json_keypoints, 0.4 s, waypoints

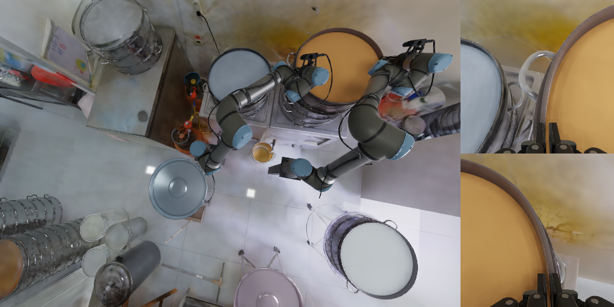R 738 -708 399, 68 18 -71, 26 -97 0, 7. L 607 -214 400, 68 18 -71, 26 -97 0, 7. Camera -118 -3 1308, 12 12 -99, 19 -98 -10
{"right": {"points": [656.3, -729.5, 484.4, 734.7, -694.5, 399.4, 741.7, -720.9, 399.4]}, "left": {"points": [525.5, -235.7, 484.9, 610.6, -226.5, 399.8, 603.7, -200.5, 399.9]}}

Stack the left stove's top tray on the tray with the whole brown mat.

{"right": {"points": [655.5, -727.9, 465.9, 735.2, -696.1, 381.4, 740.4, -715.4, 381.4]}, "left": {"points": [525.0, -235.6, 466.5, 609.8, -223.2, 381.9, 604.6, -203.8, 381.9]}}
